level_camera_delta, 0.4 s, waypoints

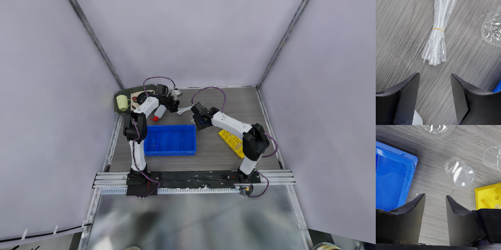R 70 847 470, -10 89 44, 93 -8 37, 33. L -119 872 648, 59 72 37, 54 -1 -84, 48. Camera 966, -2 87 50, 100 3 0

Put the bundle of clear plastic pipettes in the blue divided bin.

R526493520501483509500 L553512523505512495499
